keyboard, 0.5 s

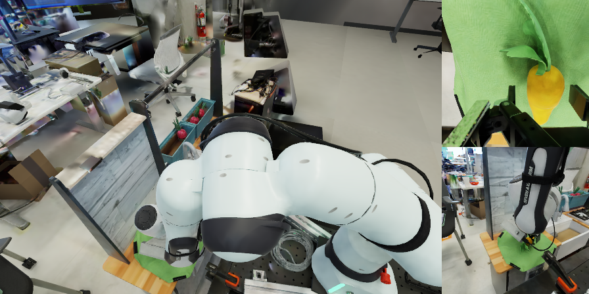R -184 884 416, 8 94 33, -98 0 22, 60. Camera 911, 0 69 72, 100 0 0

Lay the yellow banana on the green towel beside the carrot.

> d2 r46 w3
